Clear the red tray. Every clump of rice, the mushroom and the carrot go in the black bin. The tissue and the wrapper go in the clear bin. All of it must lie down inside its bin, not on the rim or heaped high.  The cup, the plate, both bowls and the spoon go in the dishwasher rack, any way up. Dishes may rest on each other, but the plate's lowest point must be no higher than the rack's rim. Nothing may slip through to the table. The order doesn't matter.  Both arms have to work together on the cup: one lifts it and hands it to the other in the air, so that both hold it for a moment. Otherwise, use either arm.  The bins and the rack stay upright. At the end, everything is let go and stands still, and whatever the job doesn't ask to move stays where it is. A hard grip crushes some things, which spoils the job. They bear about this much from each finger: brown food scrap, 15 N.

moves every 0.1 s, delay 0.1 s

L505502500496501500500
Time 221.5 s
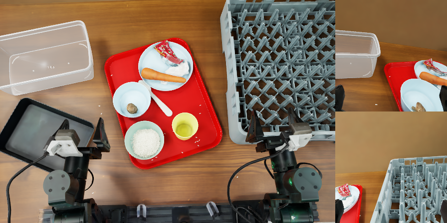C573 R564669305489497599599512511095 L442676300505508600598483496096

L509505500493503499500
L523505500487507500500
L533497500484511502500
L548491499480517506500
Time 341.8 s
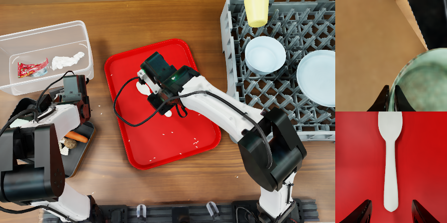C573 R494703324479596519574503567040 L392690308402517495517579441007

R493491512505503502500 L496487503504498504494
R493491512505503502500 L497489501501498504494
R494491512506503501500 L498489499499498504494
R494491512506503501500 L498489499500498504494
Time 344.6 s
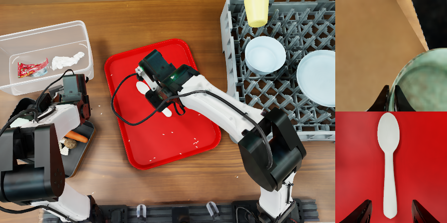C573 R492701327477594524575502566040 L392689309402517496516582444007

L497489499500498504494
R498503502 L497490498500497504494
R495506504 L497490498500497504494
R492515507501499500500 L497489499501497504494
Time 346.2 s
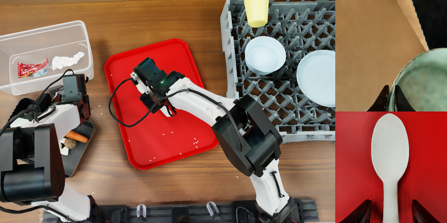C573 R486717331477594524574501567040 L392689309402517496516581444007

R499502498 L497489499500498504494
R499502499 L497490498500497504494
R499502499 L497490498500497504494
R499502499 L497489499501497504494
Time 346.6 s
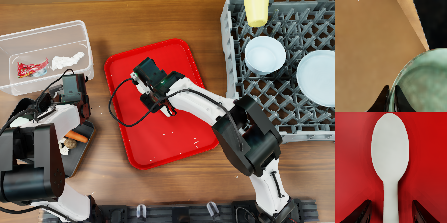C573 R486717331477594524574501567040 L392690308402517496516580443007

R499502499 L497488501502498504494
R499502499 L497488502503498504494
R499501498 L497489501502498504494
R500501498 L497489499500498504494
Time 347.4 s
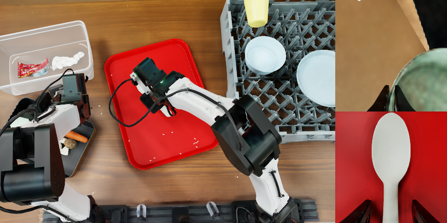C573 R486718331477594524573500568040 L392690308402517496516580443007

L497489501502498504494
L497489501502498504494
L497489500501498504494
L497490498500497504494
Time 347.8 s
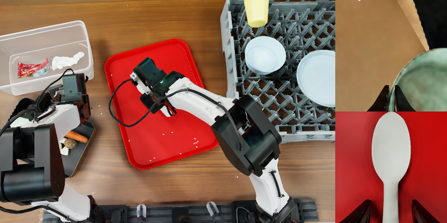C573 R486718331478595524573500568040 L392689309401517496516582444007

L497490498500497504494
L497489499501498504494
L497488501503498504494
L497489499501498504494
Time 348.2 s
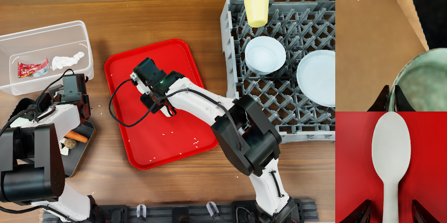C573 R486718331478595524573500568040 L392689309401517497516582445007

L498490497499497504494
L498490497499497503494
L497489499502497504494
L496487504506498504494
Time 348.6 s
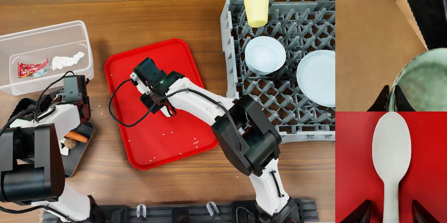C573 R486718331477595523573501568040 L392690307402517495517579441007

L497487505505498504494
L497489501500498504494
L497489500500498504494
L497489500501498504494
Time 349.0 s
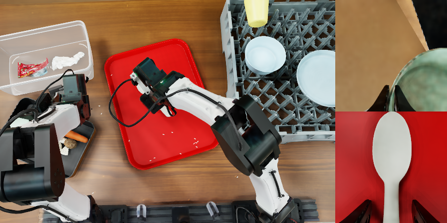C573 R486718331477595523573501568040 L392689309402517496516582444007

L497489499500498504494
L497490499500498504494
L497490498500498504494
L498490497499497503494
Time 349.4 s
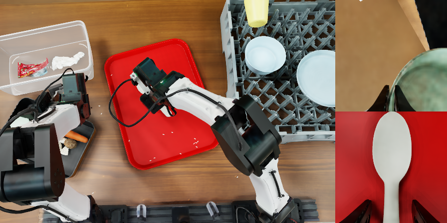C573 R486718331477595523573501568040 L392689310401517497516582446007

L498491496498497503494
L497489500503497504494
L496487505506498504494
L497487504505498504494
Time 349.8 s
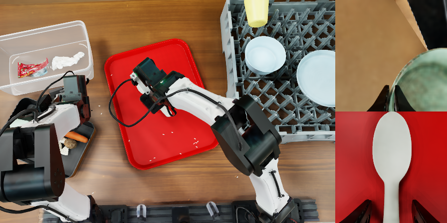C573 R486718331477595523573501568040 L392690308402517496517580442007

L497488502501498504494
L497489500501498504494
L497489500501498504494
L497489500500498504494
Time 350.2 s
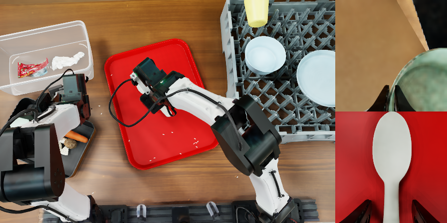C573 R486718331477595523573501568040 L392689309401517496516582445007

L497490499499498504494
L497490498500498504494
L497490498500498504494
L498491497499497503494
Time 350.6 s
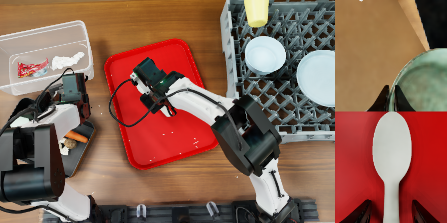C573 R486718331477595523573501568040 L392689310401517497516582445007

L498491496499497503494
L497489500503497504494
L496487504506498504494
L497487504504498504494
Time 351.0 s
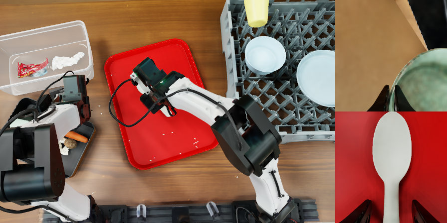C573 R486718331477595523573501568040 L392690308402517496516580443007

L497488501501498504494
L497489500500498504494
L497489500500498504494
L497489499500498504494
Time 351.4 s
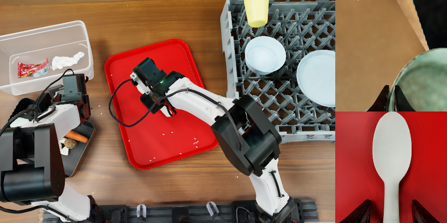C573 R486718331477595523573501568040 L392689309401517496516581444007

L497489499500498504494
L497490498500498504494
L498490497500497504494
L498490496499497503494
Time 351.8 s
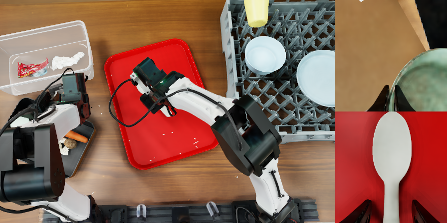C573 R486718331477595523573501568040 L392689309401517496516581444007

L497489498502497504494
L497487503505498504494
L497487503504498504494
L497488501502498504494
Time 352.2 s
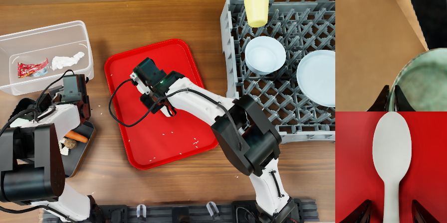C573 R486718331477595523573501568040 L392690308402517496516581443007

L497488501501498504494
L497489500501498504494
L497489499501498504494
L497489499500497504494
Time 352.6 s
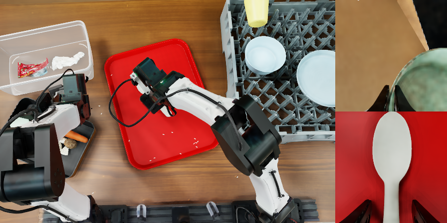C573 R486718331477595523573501568040 L392689309401517496516582445007

L497490498499497504494
L497489500502497504494
L497488502504498504494
L497488502503498504494
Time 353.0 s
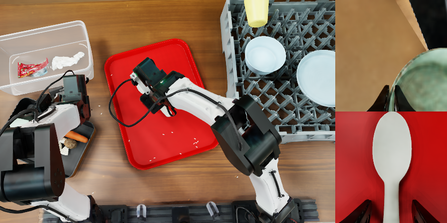C573 R486718331477595523573501568040 L392690308402517496516581443007

L497488501502498504494
L497489500500498504494
L497489500500498504494
L497489499500498504494
